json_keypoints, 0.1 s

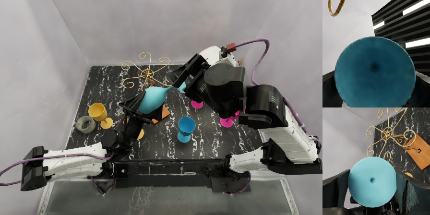R 197 -38 478, 88 39 -28, 6 -67 -74, 75. L 183 54 398, 84 -38 39, -5 67 75, 83. Camera -125 10 852, 51 2 -86, 0 -100 -3
{"right": {"points": [91.6, -85.6, 511.6, 193.7, -6.8, 512.8, 199.6, -70.0, 442.8]}, "left": {"points": [82.2, 99.9, 351.3, 180.7, 88.6, 436.2, 185.3, 20.3, 359.6]}}

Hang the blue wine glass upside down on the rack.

{"right": {"points": [91.6, -85.3, 510.7, 194.1, -12.5, 505.1, 198.9, -63.4, 448.6]}, "left": {"points": [82.0, 100.1, 352.2, 180.4, 90.6, 439.2, 185.3, 18.7, 358.5]}}
